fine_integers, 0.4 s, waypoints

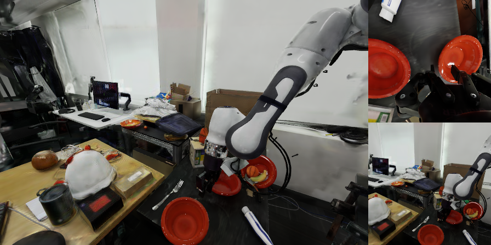R 565 191 111, -3 23 -97, -2 97 23, 45. Camera 323 524 565, 70 -62 -36, -66 -75 1
56490,19108,11081,319,-30951,-3685,4493

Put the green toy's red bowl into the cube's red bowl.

57340,20155,10490,103,-31142,-4069,4571
